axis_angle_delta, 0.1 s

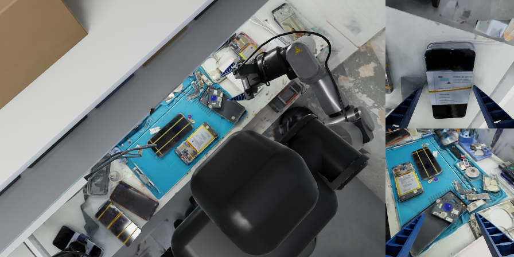R 279 -279 90, 35 66 -67, 88 -47 0, 87. L 228 483 44, 5 2 -100, -29 96 0, 87. Camera 152 15 1051, 11 -10 -99, -69 -72 0

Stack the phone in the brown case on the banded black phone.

right position: 0.0 0.0 0.0; rotation: 0.14 0.07 -0.99 0.1; gripper: 8.6
left position: 0.2 -3.7 2.4; rotation: 0.00 -0.11 0.99 4.0; gripper: 8.8
